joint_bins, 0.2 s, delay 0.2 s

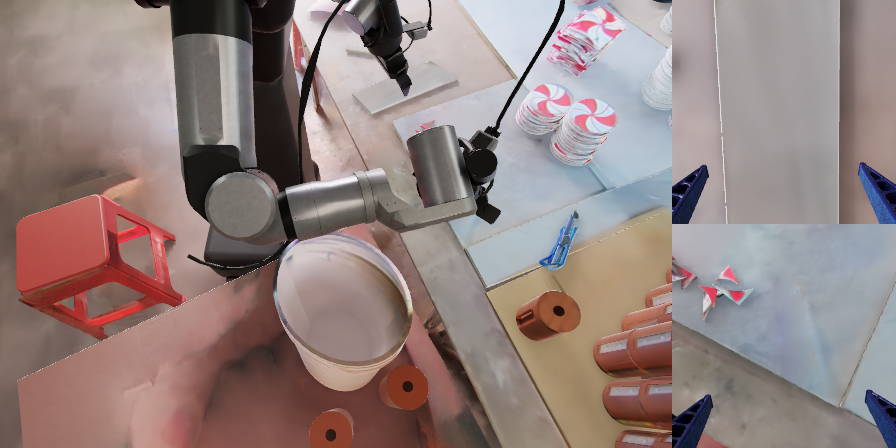R joints -10 -56 8 -103 -74 64 -131, 376 -273 165, 34 47 -82, 81 -59 0, 103. L joints -3 16 -38 -111 -10 89 20, 263 153 42, 32 17 -93, 48 -88 0, 103. Camera 186 -665 850, -7 42 -91, 100 6 -5

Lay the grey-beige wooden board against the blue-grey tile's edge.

128 128 128 128 128 128 128 255 125 131 124 132 131 124 122 157
